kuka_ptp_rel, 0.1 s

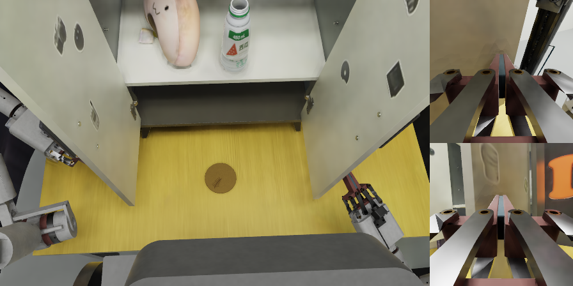R joints 53 -72 -85 -102 -19 -53 39, 285 -273 302, 81 47 34, 52 -86 -5, 0. L joints -107 -85 78 -108 -100 139 55, 302 270 332, -51 -77 -37, -85 52 8, 0. Camera 50 29 1076, 38 -1 -93, -3 -100 0

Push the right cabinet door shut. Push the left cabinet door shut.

R: PTP_REL {A1 0.39, A2 -1.21, A3 -1.35, A4 -0.29, A5 -0.96, A6 0.94, A7 -0.85}
L: PTP_REL {A1 1.39, A2 -1.39, A3 -0.17, A4 -1.02, A5 0.99, A6 -2.03, A7 -1.57}
